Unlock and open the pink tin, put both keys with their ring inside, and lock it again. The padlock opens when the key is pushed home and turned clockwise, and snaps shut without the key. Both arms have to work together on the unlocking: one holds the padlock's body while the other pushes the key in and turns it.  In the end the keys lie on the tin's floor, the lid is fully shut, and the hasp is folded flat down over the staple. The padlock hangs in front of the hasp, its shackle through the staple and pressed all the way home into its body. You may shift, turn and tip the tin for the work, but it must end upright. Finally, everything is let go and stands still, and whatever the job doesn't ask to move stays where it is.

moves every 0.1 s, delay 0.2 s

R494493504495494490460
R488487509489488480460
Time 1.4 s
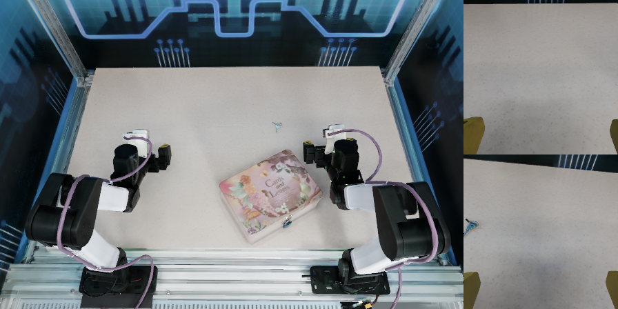C560 R571718385501543590600492502093 L436720386508544589600495494094

R484480514486483472460
R480474516486478468462
R482483511483476466471
R484494505480476464490
R485501504479474464500
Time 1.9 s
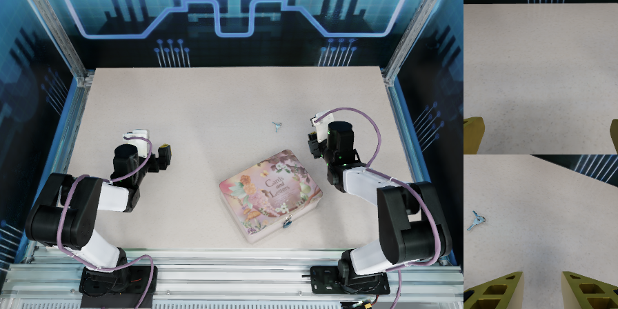C560 R566710392498554584592468523017 L436720386508544589600495494094

R485508503478473464500
R486512503477471465500
R486510503478470467500
R485509503479469468500
R485510502479468469500
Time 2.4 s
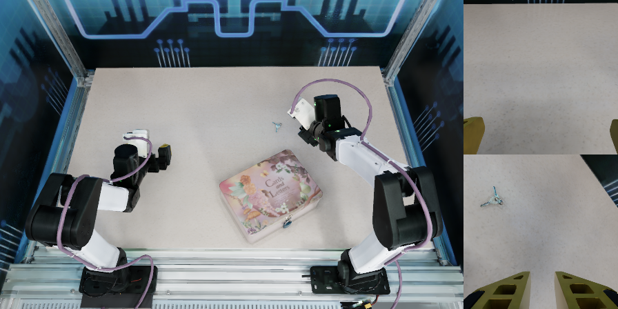C560 R559707399497572569561446558016 L436720386508544589600495494094

R485512501479466470500
R486513501479465471500
R488515500479464473500
R487516499478464474500
R487519498478463475500
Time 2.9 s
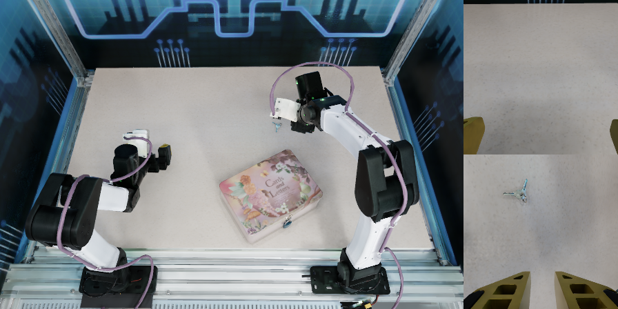C560 R551708406498585552514448584016 L436720386508544589600495494094

R486520497477462476500
R488523495476461477500
R489524494476461478500
R490528492475460479500
R492532489474460479500
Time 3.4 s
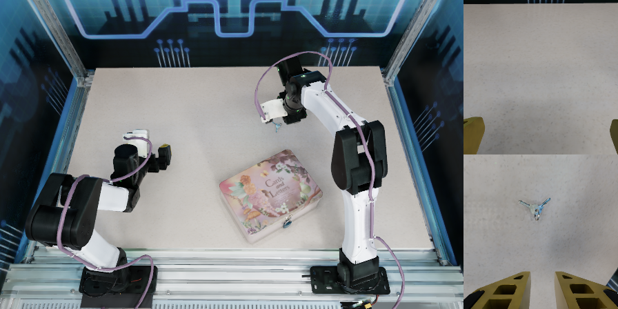C560 R542714415501593535465467588016 L436720386508544589600495494094

R494538486477467483500
R498542482479475486500
R503531478483484490500
R504516483489490493500
R504505485492494495500
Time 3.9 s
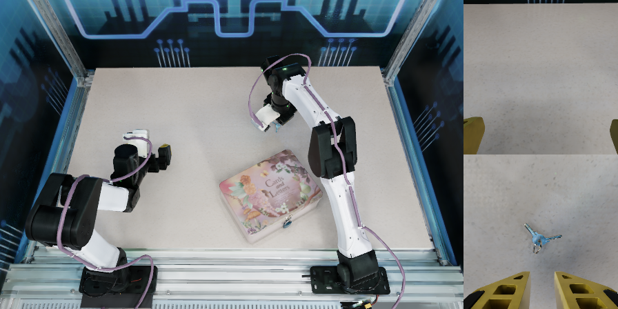C560 R536727417506598519433490574016 L436720386508544589600495494094

R504501487494496495500
R504501487494497496500
R503501487494497496500
R502501489495498497500
R502501491496498497500
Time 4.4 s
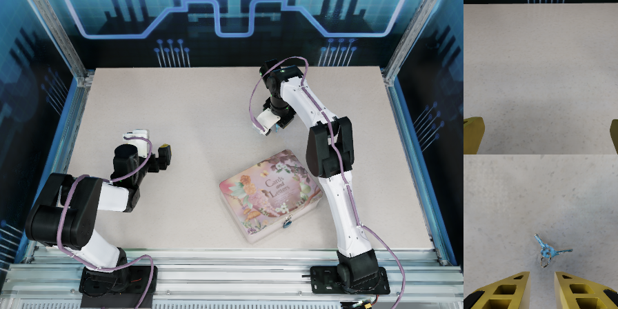C560 R537728416508598516430494571016 L436720386508544589600495494094

R502503494497499498500
R502503496
R501503499
R500503500
R500502501
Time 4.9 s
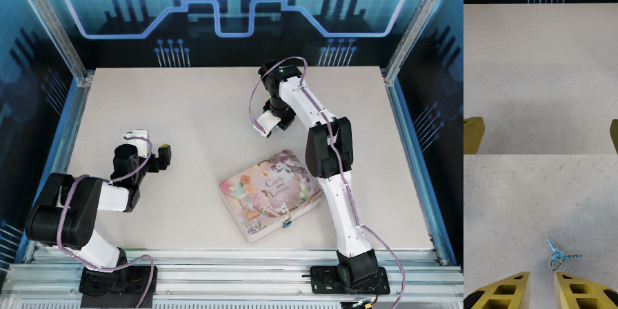C560 R537728413510599513429498570016 L436720386508544589600495494094

hold
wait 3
R497507502
R495513502
R493516503500499500500
R492516504
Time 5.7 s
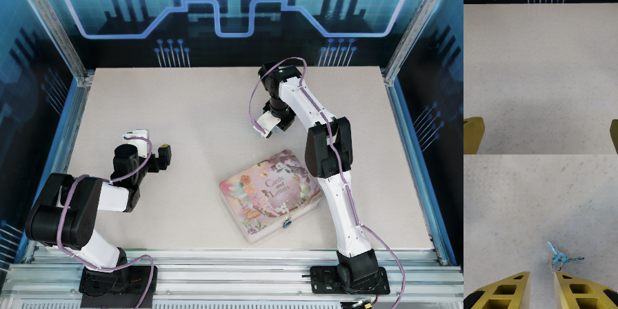C560 R537730413511599512429499570016 L436720386508544589600495494094

R493514505
R494510507504500502500
R495508508504500502500
R497510506503500502500
R497510505503500501500
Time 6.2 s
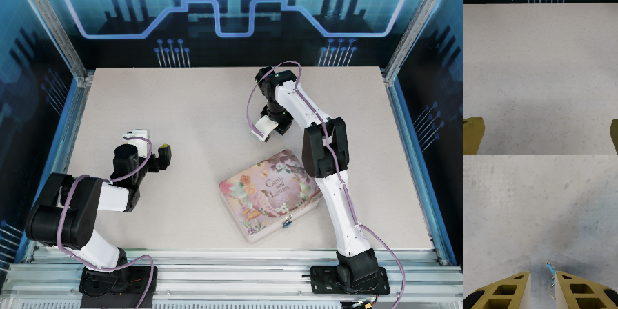C560 R536735413511599510428501569016 L436720386508544589600495494094

R498512504
R498510503
R498507504
R498505504
R498505503
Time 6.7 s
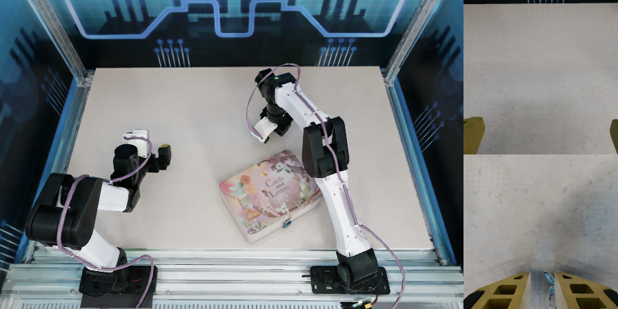C560 R536736413511599511428500569016 L436720386508544589600495494094

R498505503
R498505503
R498504502
R498502502
R499502501
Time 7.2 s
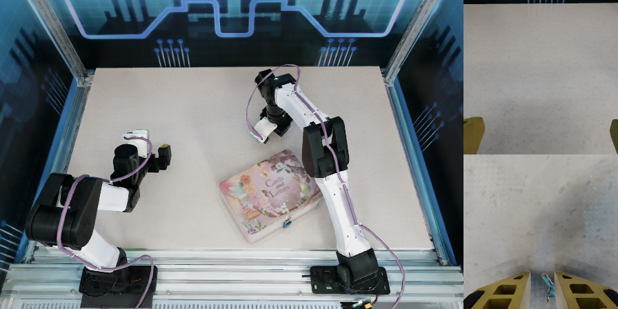C560 R535737414511599512428500569016 L436720386508544589600495494094

R499502500
R499502500
R499502500500501501484
R499502500500501501484
R500502498499501501494
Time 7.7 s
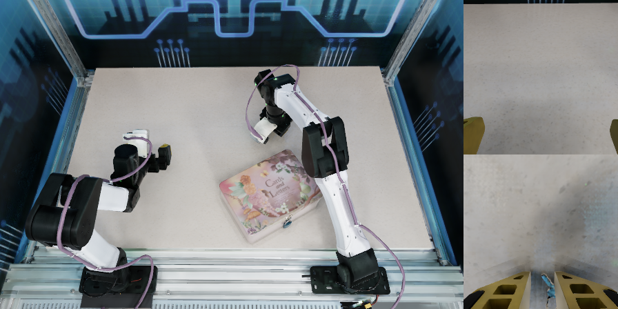C560 R535737414511599513428499569007 L436720386508544589600495494094

R501503497
R501503497
R501503497
R501502497
R501502497
R501502497
R501502497
R501502497
R501503497
R501502497
R501502497
R500495498496501504500
R499487499493501507500
R498487499493500506500
R500489496494500504500
R506492490493500502500
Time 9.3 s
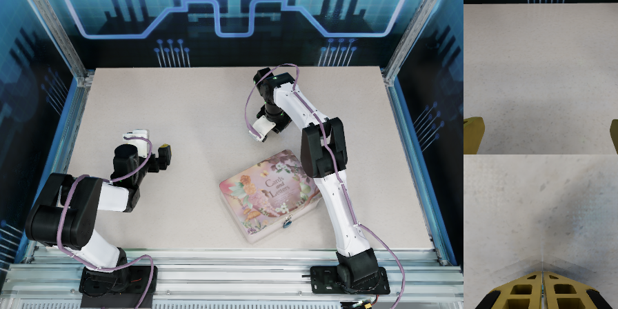C560 R533736417507599514428496569000 L436720386508544589600495494094

R506494490494500501500
R506494494496500501500
R505494496497500501500
R504494497
R503495498
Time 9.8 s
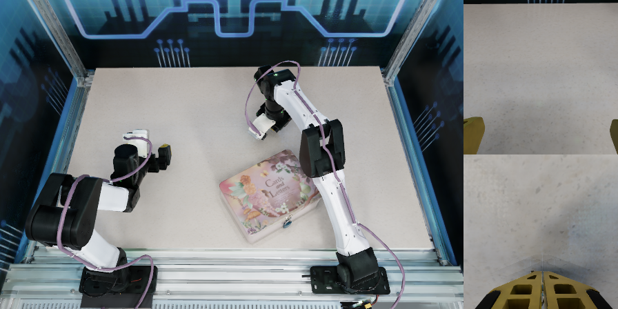C560 R533735415506599509428498569000 L436720386508544589600495494094

R501498498
hold
hold
hold
R499501501500500500514
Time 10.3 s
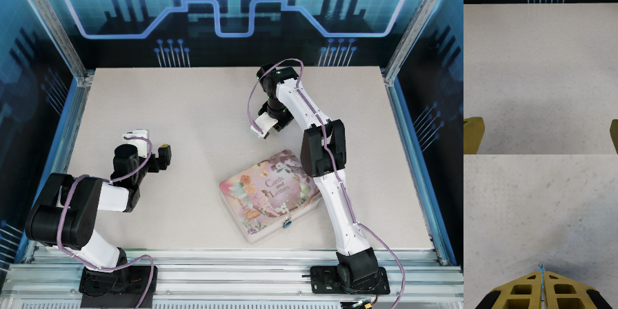C560 R534734414506600508428499569000 L436720386508544589600495494094

R499501501500500500514
R500501500500500500511
hold
hold
hold
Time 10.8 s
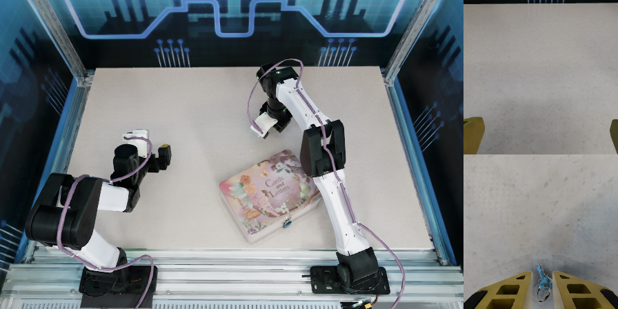C560 R534734415505600508428499569013 L436720386508544589600495494094

hold
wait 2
R499497501
R499496502
R499496502
R499496502
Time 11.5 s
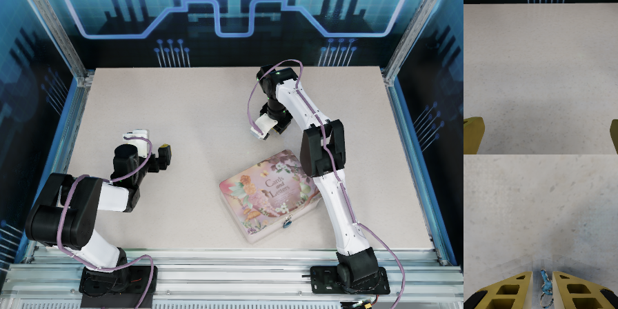C560 R534735414506600506428500569013 L436720386508544589600495494094

R499496502
R499496502
R499496502
R499497502
R499497502
R499497502
R499497502
R499497502
R499497502
R499497502
R499497502
R499497502
R499497502
R499497502
R499497502
R499497502
R499498501
hold
R501502498
R501502498
R503504500
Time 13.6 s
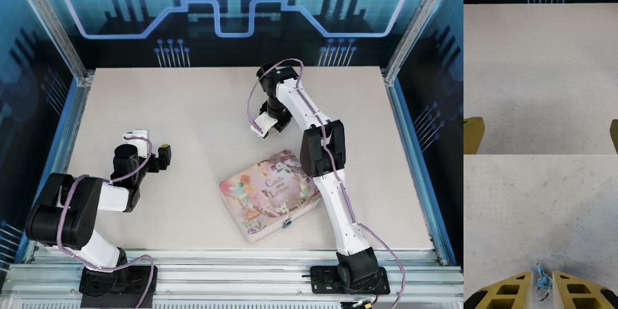C560 R534734415505600508428498569013 L436720386508544589600495494094

R505507502
R506508502
R506510503
R505513503
R504515502
R503518502
R504518500
R504516500
R504513500
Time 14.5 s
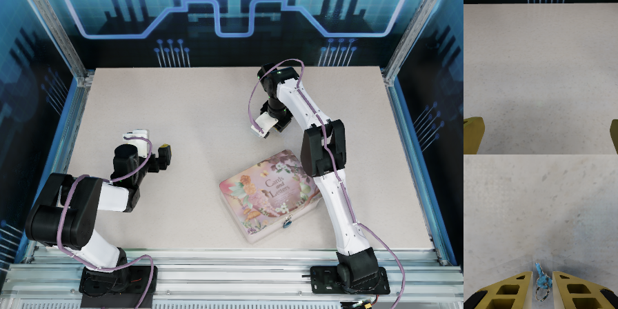C560 R535735415505600508428498569013 L436720386508544589600495494094

R503511501
R504510500
R504511500
R504510499
R503508499
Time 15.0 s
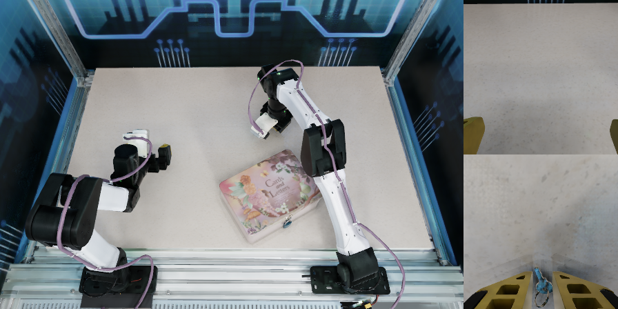C560 R535736416505599509428498569013 L436720386508544589600495494094

R501506499
R500505499
R500505499
R500505498
R500505498
R500504498
R499503499
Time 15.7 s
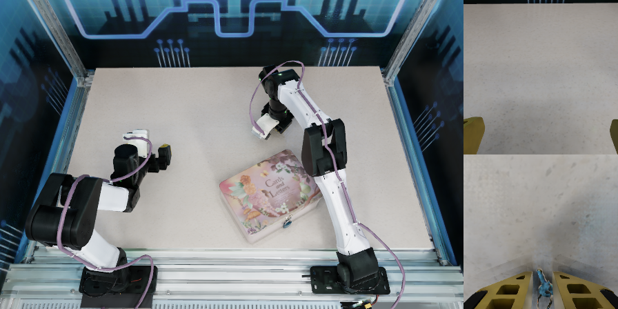C560 R536737416505600508428498569013 L436720386508544589600495494094

R500503499
R499503499499500500487
R500503499499500500487
R500503499499500499495
R500503499
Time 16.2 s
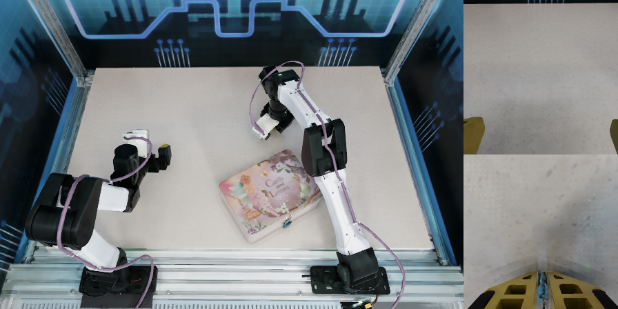C560 R536737416505600508428498569005 L436720386508544589600495494094

R500503499
R500503498
R500503498
R500503498
R501502498
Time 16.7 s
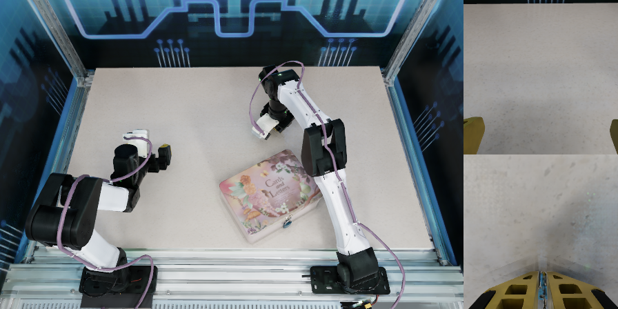C560 R535737416505600509428498569005 L436720386508544589600495494094

R501502498
R501502498
R501502498
R501502498
R502486494499502500496 L500500500500500500460
R502471489499503500496 L500500500500500500460
R496456480500514500496 L500500500500500500460
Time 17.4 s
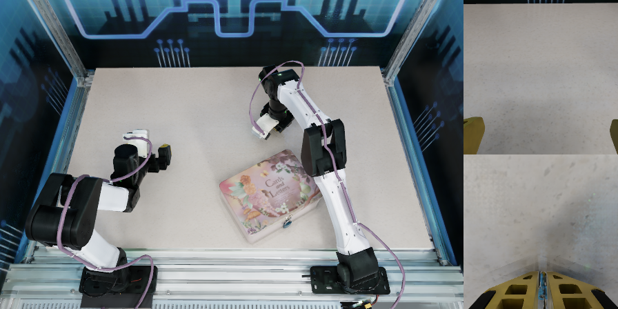C560 R535737416505600508428498569005 L436720386508544589600495494076

R491442472501524501496 L500500500500500500463
R482435470503535503496 L500500500500500500472
R474430470506541504496 L500500500500500500490
R472435470507546505496
R472441469507549506496
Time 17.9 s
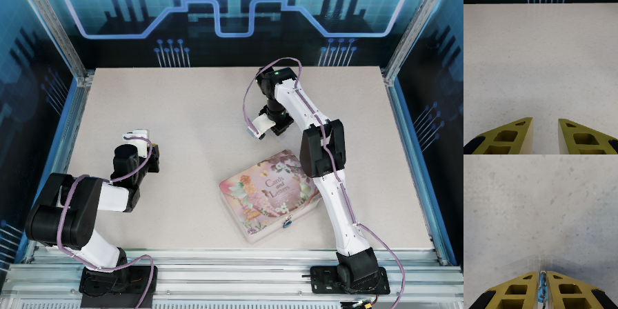C560 R532731408507600503447501585005 L436720386508544589600495494018

R474446468506551506496 L516494487501502501500
R475449467506551507496 L532489473502504503500
R475451466506552507496 L545484461503505504500
R476452465505552507496 L544482458503504504500
R476452465506552507496 L537485459503500504500
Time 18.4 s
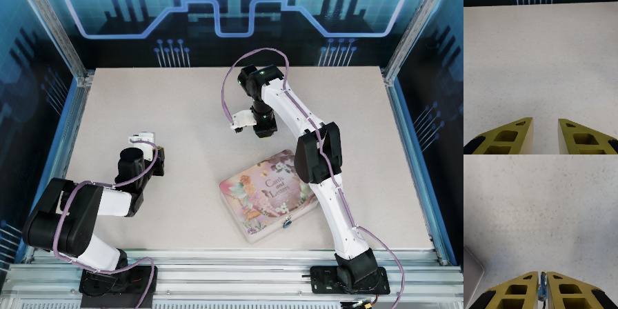C560 R523721397508600503499497600005 L447717379515542590599497485018

R477453464506552507496 L533490458502498504500
R479455462505552507496 L531493458502498504500
R480455463505552507496 L529493459503497504500
R482457463505552507496 L527492460504496504500
R484459462505552507496 L527490462505496503500
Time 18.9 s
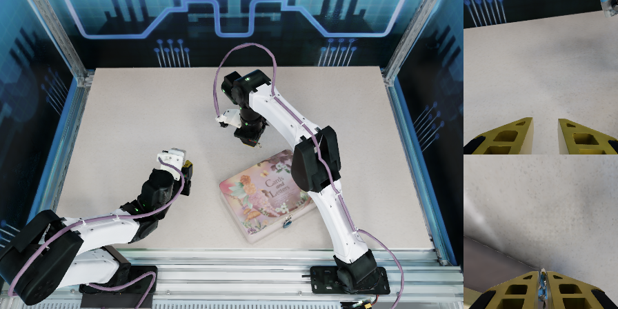C560 R515714384509600502554494584005 L469708362526535590596500472018

R485460461505552507496 L527486464506495501500
R485461462505552507496 L530479467508495499500
R485462463505552507496 L534476469509496497500
R487464463505552507496 L535478469509496497500
R489467463505552506496 L531484484508495497500
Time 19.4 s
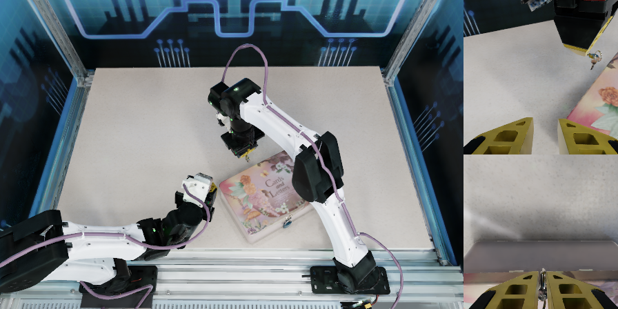C560 R509709368509600499591492541005 L488704344535529589593503463018

R490468463505552506496 L529485499507495496500
R490469464506552507496 L516488508506494495500
R490471465506552507496 L506488507504495495500
R492473478507539507496 L499488505504496497500
R492474490507526508496 L498490505503496498500
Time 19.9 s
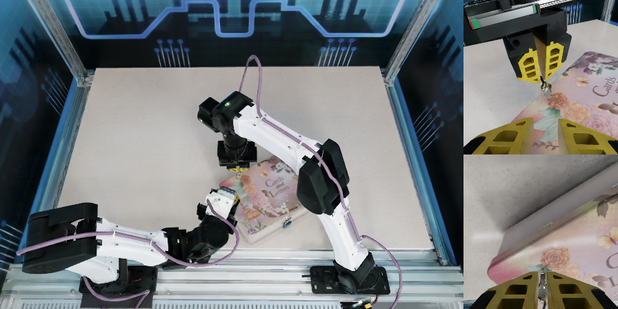C560 R505707352511599494598488486005 L499702339536523590592503462018

R494477499507515508496 L498492504503496499500
R496478501507509508496 L498493504502496500500
R497478501506506508496 L498494504502497500500
R497478500506504508496 L499496503
R497478501506502507496 L499500502
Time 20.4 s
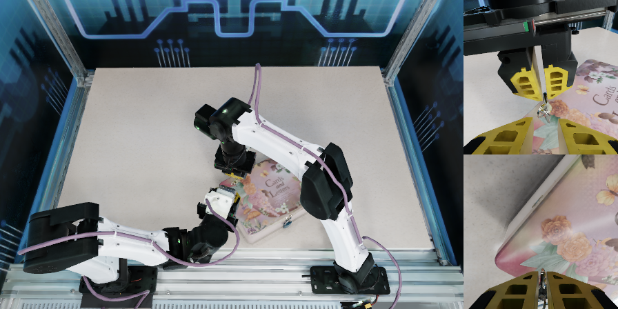C560 R503706349509599494593489466005 L499699340534520592593502464018

R498482501505501506496 L499501501
R498489500503500503496
R499497500
hold
R499502500
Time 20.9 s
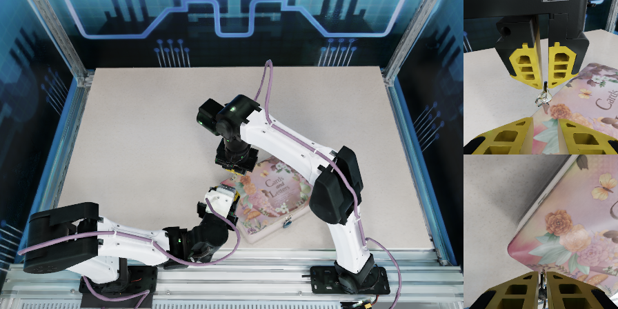C560 R503700349503600499593497463005 L499699340533520592594503466018

R499502499
R499502500
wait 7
R500502500496500501496 L501501503
R500502500493500502496 L502501506
R500503500491500503497 L503501508
R502502500489499503497 L505500507
R506501499491500501497 L506499504
